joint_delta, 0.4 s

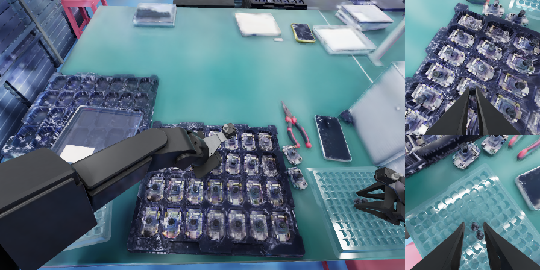R joints -51 55 74 -46 -37 56 6, 453 -447 28, 27 42 -87, 84 -55 0, 35. L joints 62 -3 -91 40 63 -24 -30, 566 -78 43, 23 -54 -81, -92 -39 0, 12. Camera 330 -21 518, 55 -4 -83, -2 -100 3

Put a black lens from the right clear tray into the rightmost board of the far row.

R500500500500500500500494 L504499503509504502492535
